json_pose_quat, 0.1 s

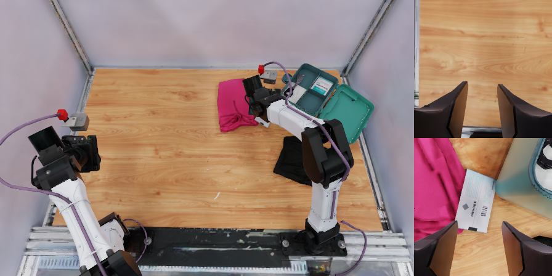R 469 -182 94, 69 -30 -66, -23 -95 19, 53. L 203 380 207, 71 3 -70, 3 -100 -1, 37. Camera -170 18 979, 50 2 -87, 2 -100 -1
{"right": {"position": [0.469, -0.182, 0.094], "rotation": [0.133, 0.909, -0.072, 0.389], "gripper": 0.053}, "left": {"position": [0.203, 0.380, 0.207], "rotation": [0.010, -0.923, -0.014, -0.385], "gripper": 0.037}}

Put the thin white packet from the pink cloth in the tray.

{"right": {"position": [0.466, -0.184, 0.095], "rotation": [0.198, 0.894, 0.051, 0.400], "gripper": 0.041}, "left": {"position": [0.202, 0.380, 0.207], "rotation": [0.010, -0.923, -0.015, -0.385]}}
